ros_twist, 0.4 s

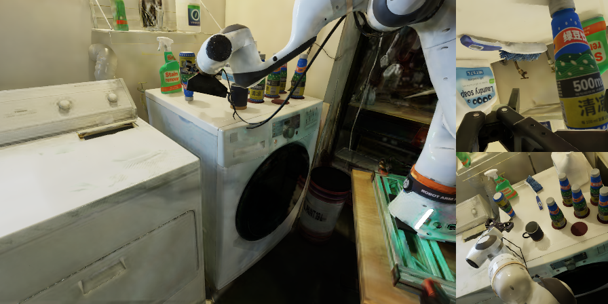R 836 -113 139, 61 -70 -36, 79 57 22, 88. Camera 330 718 308, 35 -80 -49, -91 -42 4

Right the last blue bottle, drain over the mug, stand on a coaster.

twist: {linear: {x: 0.060, y: 0.034, z: -0.029}, angular: {x: -0.68, y: -0.07, z: 0.06}}
gripper: {position: 0.088}
